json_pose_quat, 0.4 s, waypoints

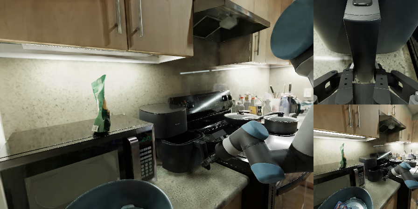R 593 -106 62, 70 4 -71, 5 -100 -1, 30. Camera 171 466 450, 81 -57 -14, -58 -81 -5
{"arm": {"position": [0.593, -0.106, 0.062], "rotation": [0.012, -0.925, -0.023, -0.379], "gripper": 0.030}}

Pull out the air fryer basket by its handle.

{"arm": {"position": [0.564, -0.108, 0.053], "rotation": [0.009, -0.923, -0.024, -0.384], "gripper": 0.000}}
